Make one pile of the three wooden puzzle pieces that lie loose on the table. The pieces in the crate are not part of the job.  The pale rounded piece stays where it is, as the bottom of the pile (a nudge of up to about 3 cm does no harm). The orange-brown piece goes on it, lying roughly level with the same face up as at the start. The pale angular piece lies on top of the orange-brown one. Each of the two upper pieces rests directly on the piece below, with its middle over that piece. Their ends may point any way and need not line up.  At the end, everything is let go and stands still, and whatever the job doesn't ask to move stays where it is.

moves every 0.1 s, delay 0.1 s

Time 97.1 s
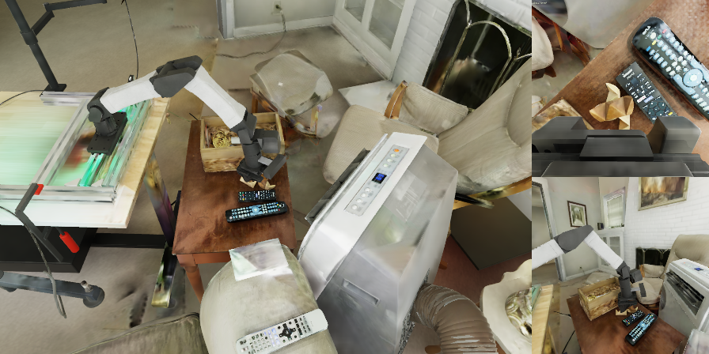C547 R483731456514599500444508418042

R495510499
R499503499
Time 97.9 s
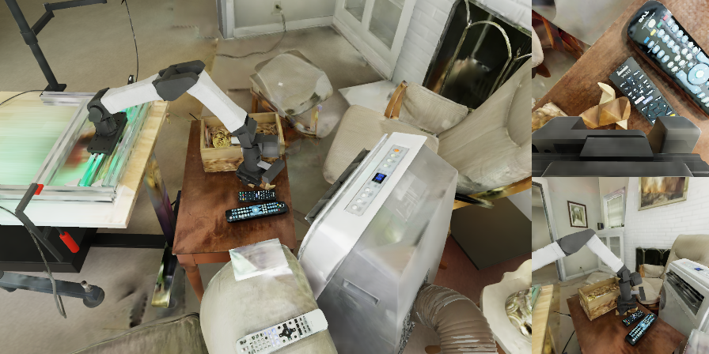C547 R482734456512599499442506419042

R501499503500499500472
R501500503500499500486
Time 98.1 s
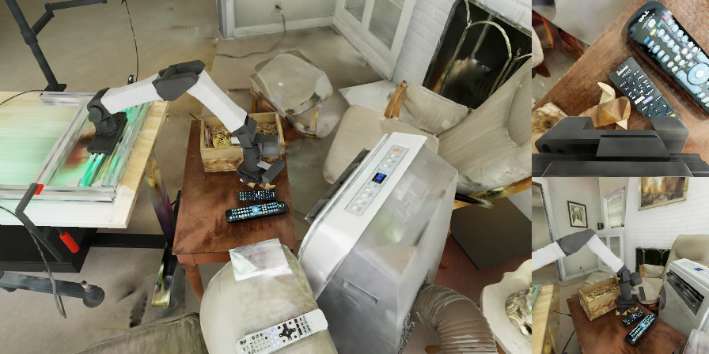C547 R482734456512599499442506419018

R500500503
hold
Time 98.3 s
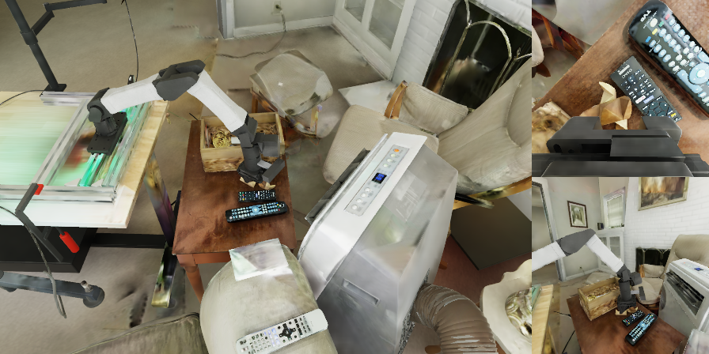C547 R482734457512599499442506418018

hold
R500497499500500500507
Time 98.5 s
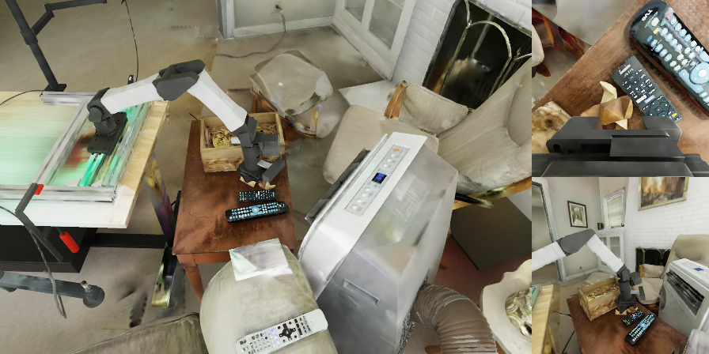C547 R482734457511599499442506418018

R499495499
R498489497
R497484496
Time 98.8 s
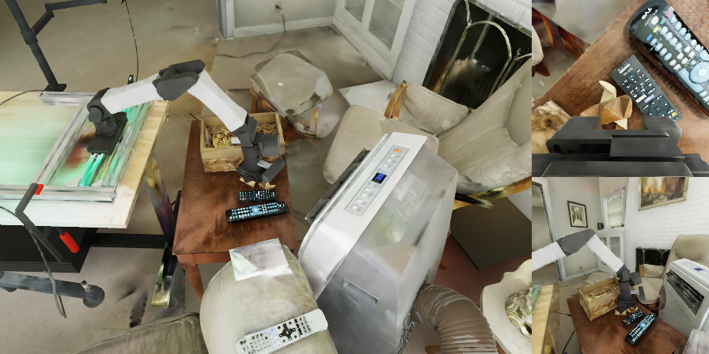C547 R481734457511599499442505418018

R495473493
R494461491
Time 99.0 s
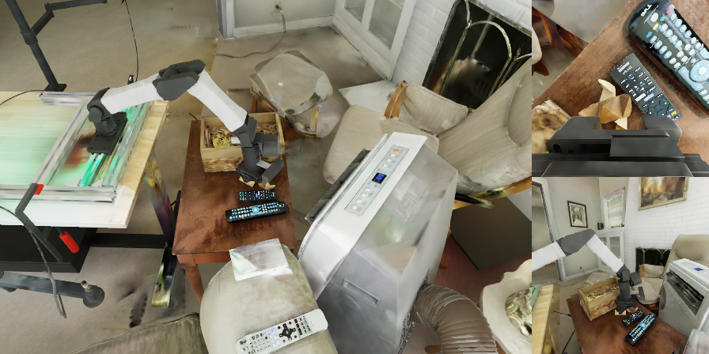C547 R480734457509600499442504418018

R497448489500500497500
R501438485499500494500
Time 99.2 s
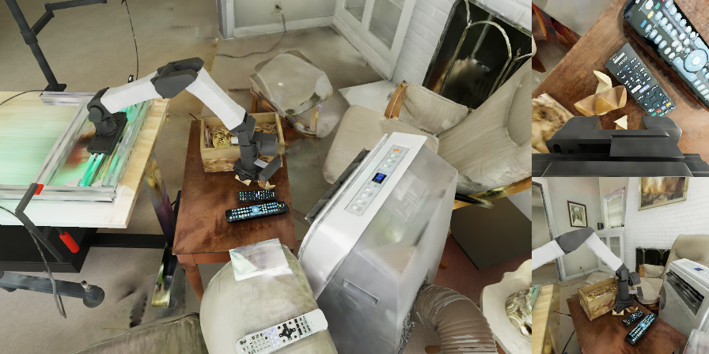C547 R477730457506600500442503418018

R514443484499509494500
R524453485498517496500
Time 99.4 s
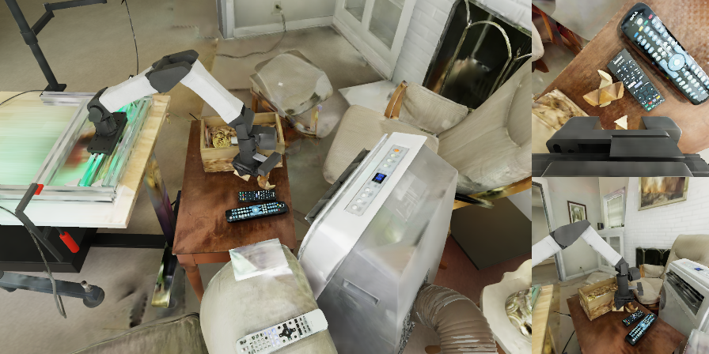C547 R477721456507600499441504419018

R538469489498525496500
R547480491497531496500
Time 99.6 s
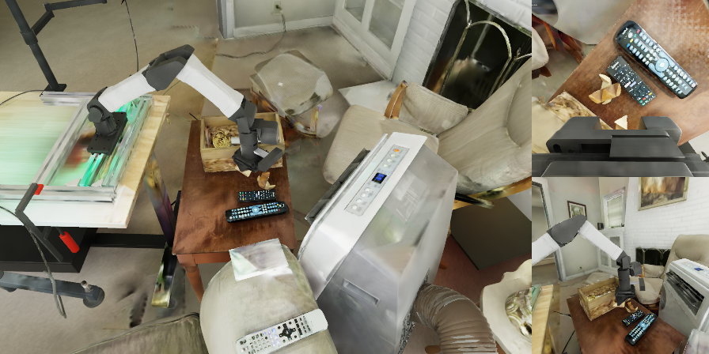C547 R483714454508600497434503425018

R541496493498532499500
R531507496498531501500
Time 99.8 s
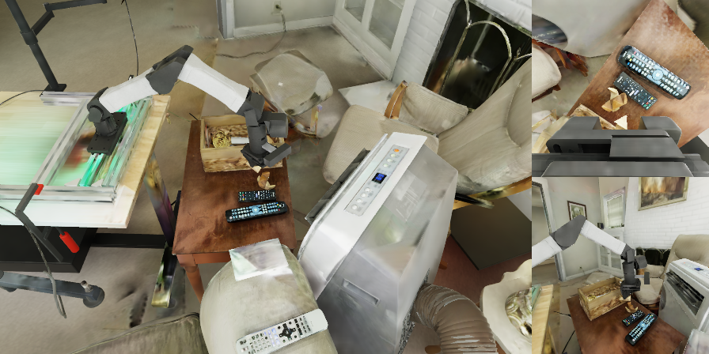C547 R491711453509599495423503436018

R521513497499524501500
R516513496499517499500
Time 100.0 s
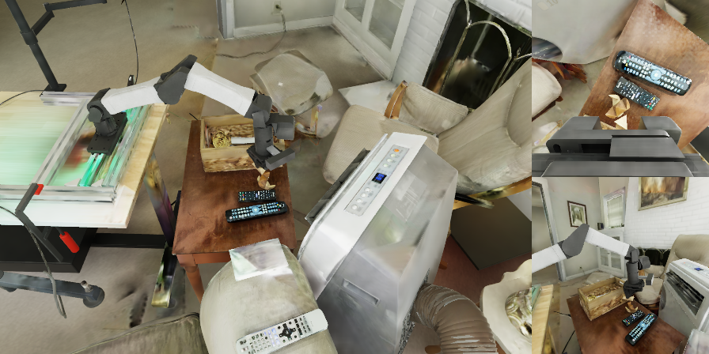C547 R493713453506600493417501445018

R510508498499510499500
R505504499499505499500
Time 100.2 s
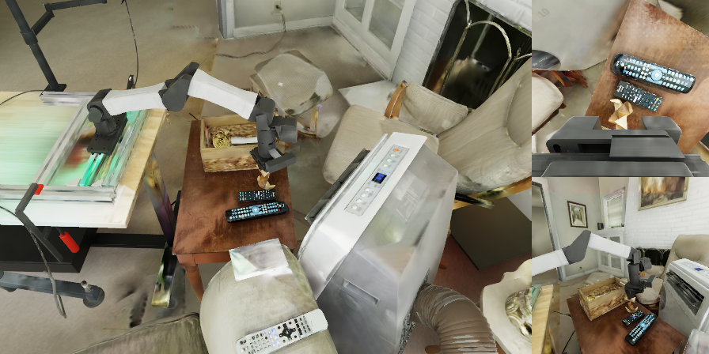C547 R496715453506599492412501453018

R502502499
hold
